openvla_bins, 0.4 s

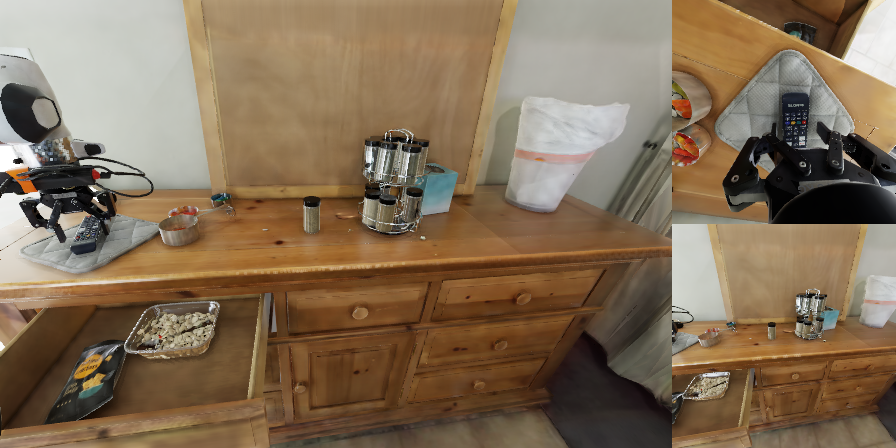R -570 26 616, -6 88 48, -87 19 -46, 73. Camera 369, 5 -88 -48

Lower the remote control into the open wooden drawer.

128 129 128 128 128 128 211
